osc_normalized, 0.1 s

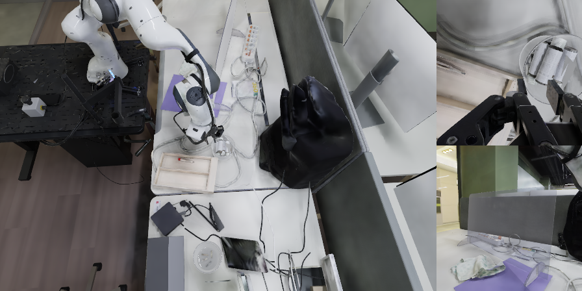R 512 -515 142, 12 3 -99, 98 18 12, 30. Camera 507 -1047 1150, 3 45 -89, 100 -7 0

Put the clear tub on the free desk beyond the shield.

[-0.003, 0.009, -0.064, 0.005, -0.001, -0.066, 0.32]
